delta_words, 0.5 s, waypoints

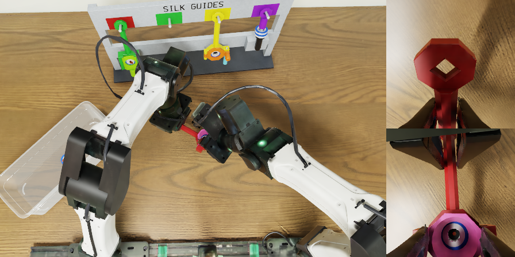R 36 783 244, -48 81 32, 58 2 82, 42. L -37 820 286, 18 98 -11, 51 0 86, 13. Camera 904, 0 95 32, 100 0 0

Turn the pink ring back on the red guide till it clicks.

R right 1 up 1 away 1 ccw 4 close 42 L left 1 tipaway 0 close 13
